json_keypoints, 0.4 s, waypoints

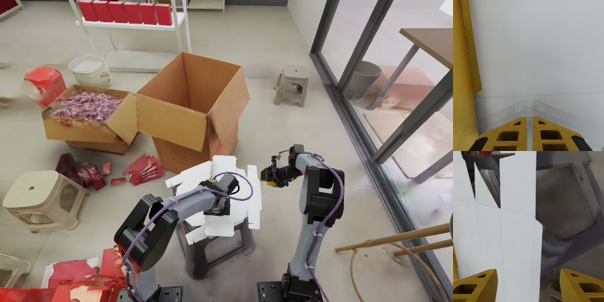R 423 -213 531, 19 62 -77, -5 -77 -63, 43. L 297 3 526, 24 -4 -97, -13 -99 1, 0. Camera -65 -1 1345, 63 -4 -77, -5 -100 2
{"right": {"points": [401.2, -286.5, 622.9, 425.1, -188.3, 551.0, 421.7, -236.9, 511.1]}, "left": {"points": [268.6, 7.8, 642.5, 295.7, -6.9, 526.1, 298.3, 13.0, 525.9]}}

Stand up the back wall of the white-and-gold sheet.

{"right": {"points": [396.5, -285.4, 599.8, 416.7, -183.7, 531.5, 411.2, -230.9, 489.2]}, "left": {"points": [271.7, 13.1, 643.3, 302.5, -0.1, 527.7, 304.6, 19.8, 527.7]}}
